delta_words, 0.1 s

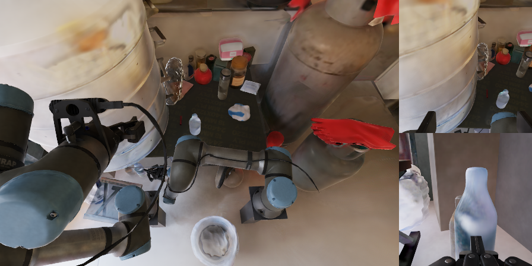R -382 1455 499, -93 18 31, 32 0 95, 0. L -197 429 269, -7 62 78, 100 1 8, 88. Camera 1600, 0 87 48, 100 0 0

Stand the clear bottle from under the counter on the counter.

R right 2 down 1 tipaway 0 open 1 L right 0
